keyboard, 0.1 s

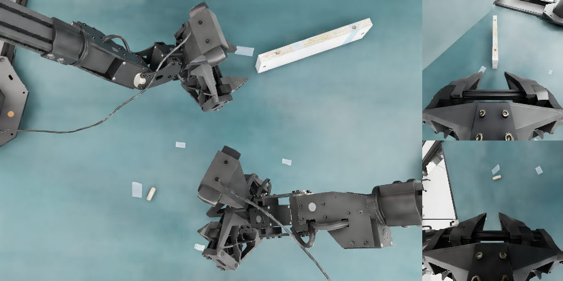R -12 664 -13, -64 76 -7, 41 42 81, 31. L 42 653 266, 78 56 28, 34 0 -94, 56. Camera 703, -1 98 19, 100 1 0

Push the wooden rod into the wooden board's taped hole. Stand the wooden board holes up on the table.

R> a5 f1 w1 k3 e5 l4 x1 L> x1
